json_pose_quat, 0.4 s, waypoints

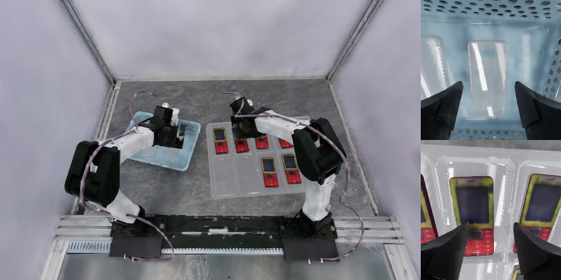R 381 -109 35, 47 -2 -88, 11 -99 8, 63. L 339 214 43, 49 -9 -87, -19 -98 0, 80. Camera -111 18 857, 50 3 -87, 1 -100 -3
{"right": {"position": [0.381, -0.109, 0.035], "rotation": [0.027, 0.968, 0.063, 0.240], "gripper": 0.063}, "left": {"position": [0.339, 0.214, 0.043], "rotation": [0.024, 0.962, -0.090, 0.258], "gripper": 0.080}}

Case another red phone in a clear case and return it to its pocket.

{"right": {"position": [0.388, -0.087, 0.029], "rotation": [-0.012, 0.966, 0.056, 0.252], "gripper": 0.064}, "left": {"position": [0.340, 0.214, 0.025], "rotation": [0.025, 0.963, -0.094, 0.250], "gripper": 0.081}}
